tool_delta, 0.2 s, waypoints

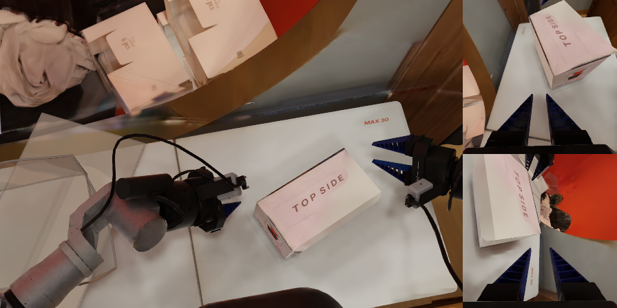R 295 1022 335, -82 45 34, -16 -76 63, 40. L 8 1063 257, 67 69 28, 28 12 -95, 29. Camera 1168, 0 95 31, 100 0 0

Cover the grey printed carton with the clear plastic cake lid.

R509515501492498517495 L497486471497492505515
